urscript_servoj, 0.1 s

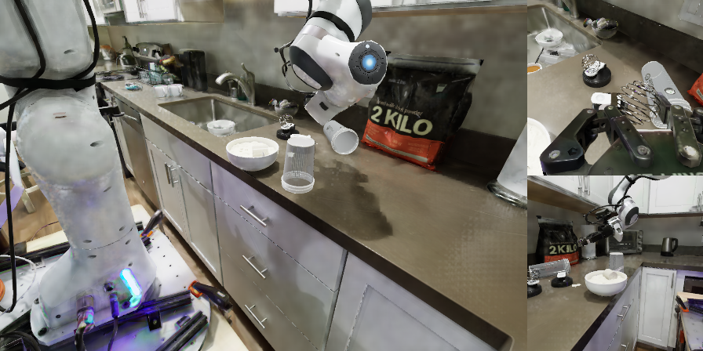R joints -1 5 -16 -128 86 123 54, 624 -13 185, 59 68 -44, 76 -65 2, 50. Camera -10 -486 380, 56 66 -49, 76 -64 1
servoj([-0.0219, 0.0813, -0.2838, -2.2347, 1.4952, 2.1512, 0.9477])
rq_move(111)

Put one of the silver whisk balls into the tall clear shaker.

servoj([-0.0718, 0.2339, -0.3032, -2.1202, 1.5230, 2.0183, 0.8954])
rq_move(228)
